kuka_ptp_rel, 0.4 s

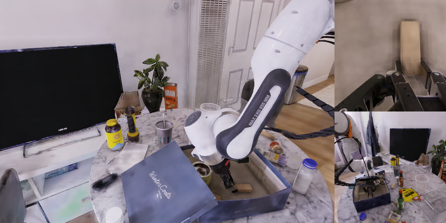R joints 2 44 16 -115 -30 126 -3, 436 102 18, -37 -33 -87, -67 74 0, 29. Camera 265 607 583, 65 -62 -44, -70 -72 -2

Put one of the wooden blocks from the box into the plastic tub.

PTP_REL {A1 -0.04, A2 0.02, A3 0.06, A4 0.04, A5 -0.06, A6 -0.05, A7 -0.26}
GRIP(0.1)
